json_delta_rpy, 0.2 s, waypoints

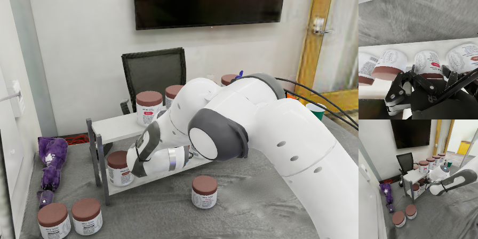R 741 242 116, 58 5 -82, -9 100 0, 86. Camera -259 433 843, 84 -26 -48, -29 -96 0

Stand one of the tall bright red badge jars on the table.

{"arm": {"position": {"x": -13.7, "y": -2.1, "z": 11.6}, "rotation": {"roll": -0.1, "pitch": 0.2, "yaw": -0.5}, "grip": 0.52}}
